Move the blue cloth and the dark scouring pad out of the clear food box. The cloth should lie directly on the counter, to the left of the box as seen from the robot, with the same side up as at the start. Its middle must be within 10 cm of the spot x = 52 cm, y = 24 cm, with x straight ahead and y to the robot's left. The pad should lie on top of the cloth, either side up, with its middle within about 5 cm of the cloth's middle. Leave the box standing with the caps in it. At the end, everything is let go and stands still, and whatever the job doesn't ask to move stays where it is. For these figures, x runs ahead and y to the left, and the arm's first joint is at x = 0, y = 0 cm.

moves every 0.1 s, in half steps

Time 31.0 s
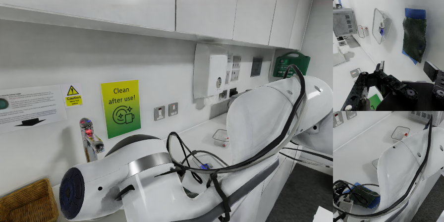C518 R500596361539557572459581459084e588533328

R503500495501504496500
R503500493501504496500
R503500493501504496500
R499500494
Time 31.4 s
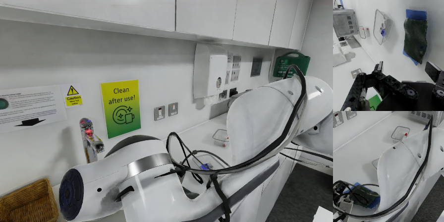C518 R501595361541556572460582460087e587534328

R497502494
R496506499
R496506501
R496504503
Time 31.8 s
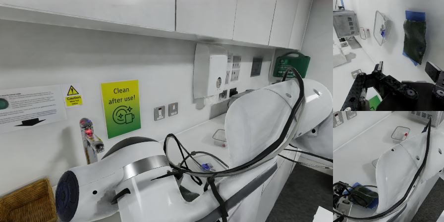C518 R501596360542555572460582460087e586535327

hold
hold
hold
hold
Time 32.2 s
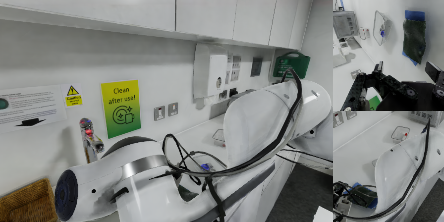C518 R501596361542556572460582460087e586536327

hold
hold
hold
hold
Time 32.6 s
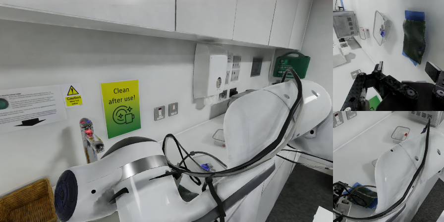C518 R501596360542556572460582460087e586536327

hold
hold
hold
hold
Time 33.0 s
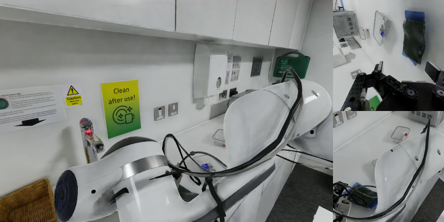C518 R501596360542556572460582460087e586536327

hold
hold
hold
hold
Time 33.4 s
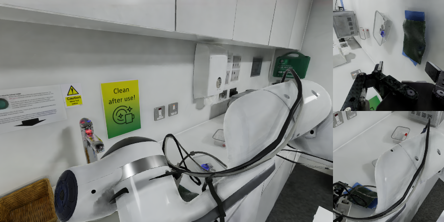C518 R501596360542556572460582460087e586536327

done
